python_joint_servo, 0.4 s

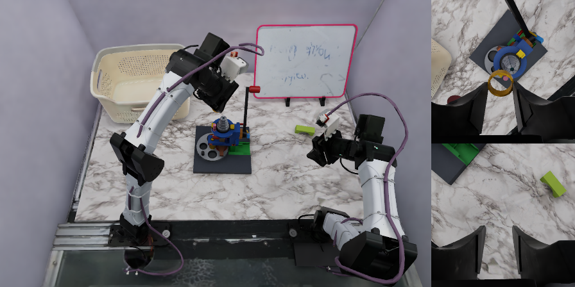R joints -16 55 49 -52 -38 -45, 232 -283 177, 58 47 -67, 64 -77 1, 41. L joints -38 115 137 -80 8 10, 346 36 284, 34 -40 -85, -75 -66 1, 38. Camera -168 55 940, 49 -1 -87, -1 -100 1
right.servo_j([-0.278, 0.956, 0.860, -0.901, -0.663, -0.780])
right.gripper.move(0.041)
left.servo_j([-0.657, 2.013, 2.383, -1.388, 0.134, 0.169])
left.gripper.move(0.038)

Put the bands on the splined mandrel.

right.gripper.move(0.042)
left.servo_j([-0.708, 1.995, 2.272, -1.328, 0.075, 0.101])
left.gripper.move(0.035)
